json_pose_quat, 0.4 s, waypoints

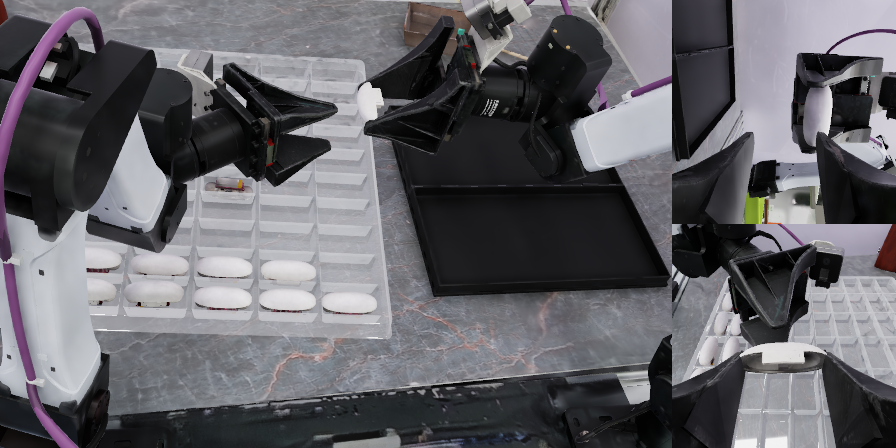R 309 -3 196, 4 100 7, 100 -3 -1, 58. L 306 53 164, 52 -85 -2, 5 1 100, 47. Camera -266 190 713, 61 -20 -77, -12 -98 16
{"right": {"position": [0.309, -0.003, 0.196], "rotation": [0.511, -0.492, -0.471, -0.524], "gripper": 0.058}, "left": {"position": [0.306, 0.053, 0.164], "rotation": [0.678, 0.683, 0.211, 0.173], "gripper": 0.047}}

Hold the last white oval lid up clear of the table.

{"right": {"position": [0.303, 0.006, 0.181], "rotation": [0.525, -0.484, -0.472, -0.517], "gripper": 0.047}, "left": {"position": [0.311, 0.053, 0.172], "rotation": [0.685, 0.665, 0.224, 0.199], "gripper": 0.048}}
